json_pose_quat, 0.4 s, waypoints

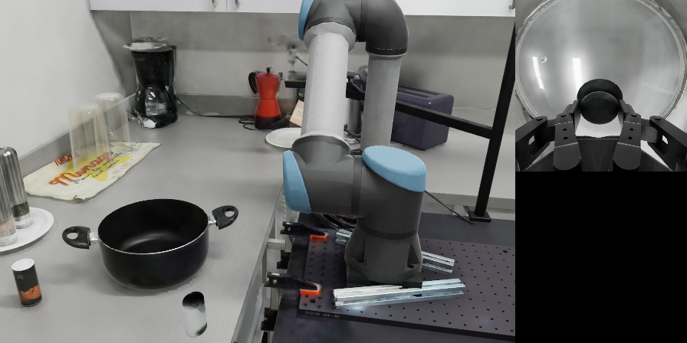R 79 -433 -110, -26 13 -96, -1 -99 -13, 43. Camera 98 818 622, 18 -90 -40, -98 -19 0
{"arm": {"position": [0.079, -0.433, -0.110], "rotation": [0.064, -0.989, -0.005, 0.131], "gripper": 0.043}}

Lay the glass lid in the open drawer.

{"arm": {"position": [0.081, -0.434, -0.111], "rotation": [0.063, -0.989, -0.006, 0.131], "gripper": 0.009}}
